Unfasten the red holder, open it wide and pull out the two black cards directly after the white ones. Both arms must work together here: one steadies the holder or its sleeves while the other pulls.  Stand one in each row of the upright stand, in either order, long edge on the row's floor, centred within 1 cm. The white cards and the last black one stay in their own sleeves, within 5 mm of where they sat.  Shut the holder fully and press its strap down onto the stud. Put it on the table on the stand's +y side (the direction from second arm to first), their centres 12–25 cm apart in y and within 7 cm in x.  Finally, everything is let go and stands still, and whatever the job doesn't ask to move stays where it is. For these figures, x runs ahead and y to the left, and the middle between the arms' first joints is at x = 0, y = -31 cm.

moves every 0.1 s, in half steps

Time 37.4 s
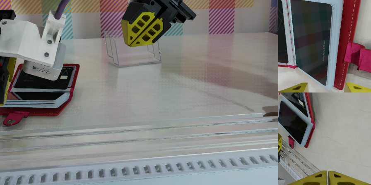C518 R494528392440576476572564526000 L452539370502581558497558419030

L489508492497496504500
L489506492497498504500
L491504493
L491504493
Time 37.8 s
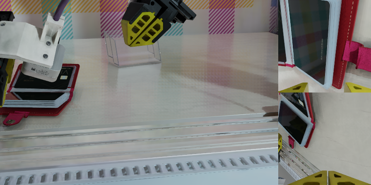C518 R494528392440576476572564526000 L452540370502582558497558418030

L493504495
L495504495
L496502497
hold
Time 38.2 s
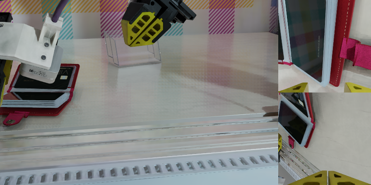C518 R494528392440576476572564526000 L451540369501582557497557418030

hold
hold
hold
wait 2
R471508504500498500500 L499506504500504500500
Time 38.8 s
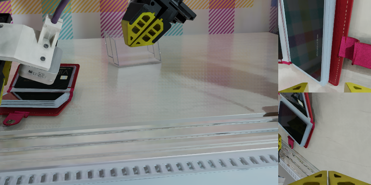C518 R494528392441577476572564526000 L451540369500582557497557418030

R442514508500494500500 L499514508500508500500
R444508512 L499512506500508500500
R423492519505494507500 L507512511501512496500
R412484526507494511500 L516510514503516492500
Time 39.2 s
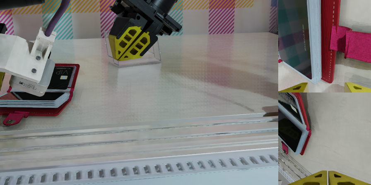C518 R488533392444578472573562528000 L448543369498583555492555417030

R424484524505494509500 L516506512503514492500
R427492520503492508500 L522500515503512492500
R429494518503490506500 L526494520503508490500
R419496519501486506500 L523494525503506490500
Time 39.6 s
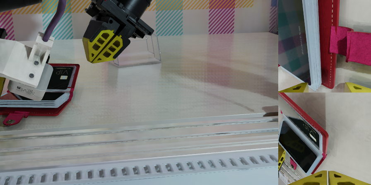C518 R477535396444578471571563531000 L448545370500583555490555417030

R419498513501482506500 L523494525503506492500
R447494505501484504500 L524498519503506492500
R474490496499488504500 L522504515505506493500
R491500493498490502500 L523502511505506493500
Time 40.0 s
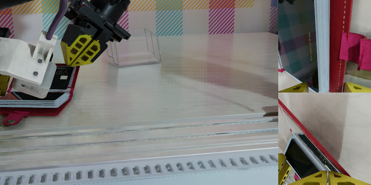C518 R470537398445578470569563536000 L449545372502583555490555417030

R492512497496488501500 L519500511505504493500
R492522503496488501500 L517500508503504492500
R493526505495488503500 L517500508503504492500
R496520501498490502500 L517500508503504492500
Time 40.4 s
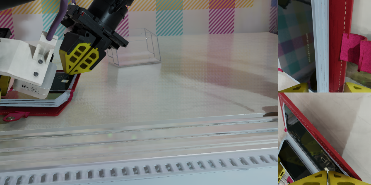C518 R469540398446577467567563539000 L449545372502583556490556418030

R499518506498492502500 L517500508503504494500
R501518510498494502500 L515500506503504494500
R500520512 L515500506503504492500
R500518512 L515500506503504492500
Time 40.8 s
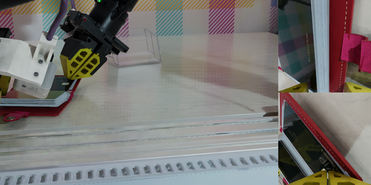C518 R469542398446577465565564540000 L449545372502583556490556418030

R500518512 L515500506503504492500
R501520510 L515502506501504494500
R501522510 L515502506501504494500
R501526510 L515500506501504494500
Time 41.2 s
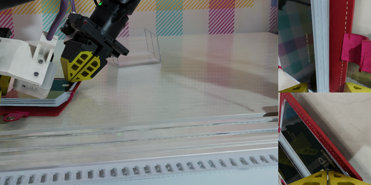C518 R469543399446576464565565540000 L449545372502583556490556418030

R501524510 L515500506501504492500
R501522510 L515500506501504492500
R503520510 L515500506501504492500
R503518510 L515502506501504494500
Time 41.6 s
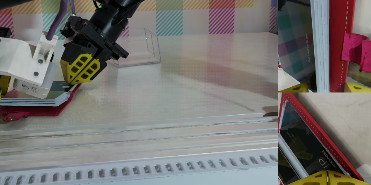C518 R469544399445575463564566539000 L449545372502583556489556418030

R503516508 L515502506501504494500
R503512508 L516502504501504492500
R503510506 L516502504501504492500
R503506506 L516502504501502492500
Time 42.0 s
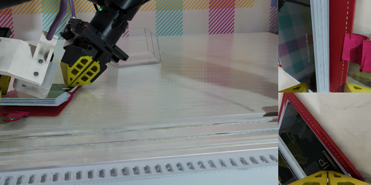C518 R469545399445575462564566539000 L449545373502583556489556418030

R503506506 L516502504501504494500
R503506506 L516502504501504492500
R503506506 L516502504501504492500
R503506505 L516502504501504492500
R503506505 L516502504501504494500
R503506505 L516502504501504494500
R503506505 L516502504501502492500
R503506505 L516502504501502492500
R503506505 L516502504501504492500
R503508505 L516490498497504494500
R503508505 L517482492493504495500
R503510505 L518478490491502495500
R503510506 L521474493480502495500
R503508505 L522472499476500497500
